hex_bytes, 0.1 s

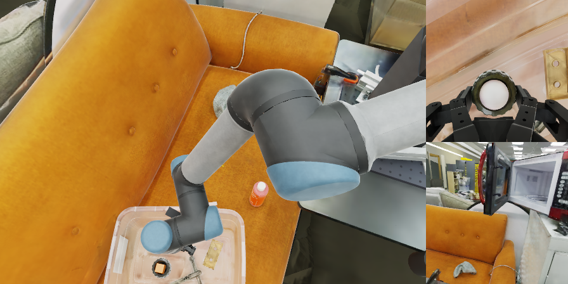R -105 1048 155, 10 99 10, 88 -4 -48, 57. Camera 1102, 0 90 44, 100 0 0

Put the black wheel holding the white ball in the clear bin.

7FD800806800800800914
